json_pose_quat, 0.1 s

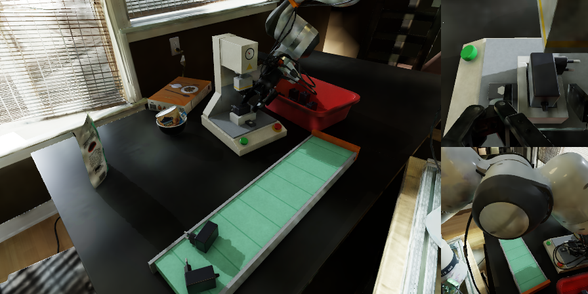R 635 -225 99, 25 72 -65, 94 -33 0, 63. Camera 191 502 535, 51 -63 -59, -80 -60 -4
{"arm": {"position": [0.635, -0.225, 0.099], "rotation": [0.242, -0.742, -0.526, -0.338], "gripper": 0.063}}

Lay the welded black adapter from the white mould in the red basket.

{"arm": {"position": [0.639, -0.220, 0.103], "rotation": [0.245, -0.743, -0.520, -0.342], "gripper": 0.062}}
